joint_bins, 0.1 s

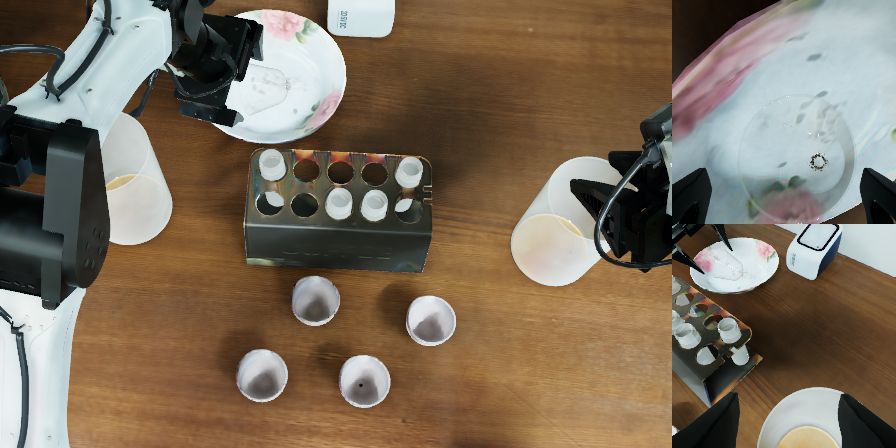R joints -31 72 55 -40 -54 -48, 319 -272 229, 67 55 -50, 61 -79 -4, 48. L joints -13 136 115 -49 17 -86, 513 88 61, 23 -36 -90, 90 -26 34, 75. Camera 4 3 856, 38 -4 -92, 1 -100 4

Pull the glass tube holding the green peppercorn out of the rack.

128 128 128 128 128 128 127 127 104 99 145 134 159 176
